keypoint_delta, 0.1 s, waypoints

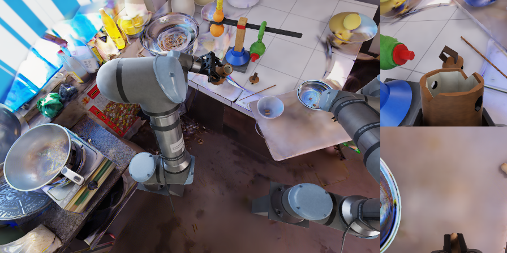R 582 868 401, -2 100 4, 38 4 -92, 11. L 85 833 690, 77 60 19, -5 36 -93, 58. Camera 973, -10 91 41, 99 11 0

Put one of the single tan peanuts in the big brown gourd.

R498497501504500491497500510 L500499501501488536497516462
